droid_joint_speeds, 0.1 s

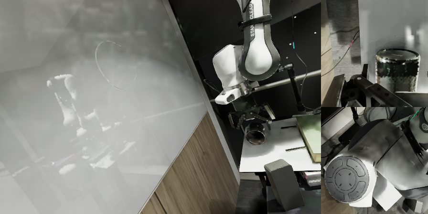R joints -36 4 31 -163 -11 164 -86, 347 -19 83, -4 -2 -100, -100 -4 4, 88. Camera 214 601 445, 63 -75 -18, -74 -52 -43

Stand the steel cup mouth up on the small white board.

[0.25, 0.04, -0.14, 0.15, -1.34, -0.31, 1.36, 0.00]
